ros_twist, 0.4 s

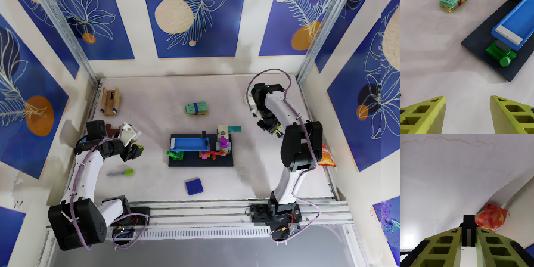R 325 -339 122, -4 -46 -89, 56 -75 36, 12. L 260 248 143, 47 -55 -69, -75 -66 1, 44. Camera -169 -15 949, 51 1 -86, -2 -100 -2

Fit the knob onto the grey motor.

right_twist: {linear: {x: -0.007, y: 0.117, z: 0.046}, angular: {x: 0.09, y: -0.69, z: -0.10}}
right_gripper: {position: 0.000}
left_twist: {linear: {x: 0.000, y: 0.000, z: 0.000}, angular: {x: 0.00, y: 0.00, z: 0.00}}
left_gripper: {position: 0.045}
